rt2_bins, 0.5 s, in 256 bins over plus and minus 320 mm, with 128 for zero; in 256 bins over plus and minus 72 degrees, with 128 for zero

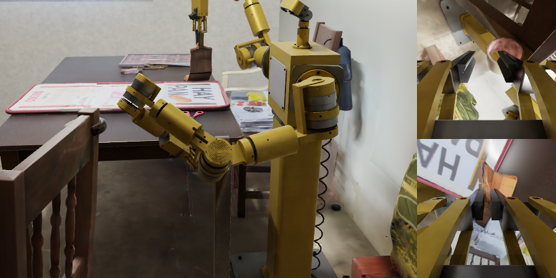R 279 -517 188, 1 0 -100, 42 -91 1, 9. L 322 293 -58, -62 -46 -63, 3 -82 57, 39. Camera 467 1715 542, -10 -93 -34, -99 10 0

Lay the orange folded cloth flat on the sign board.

0 132 136 137 129 126 122 255 128 128 128 128 128 128 143
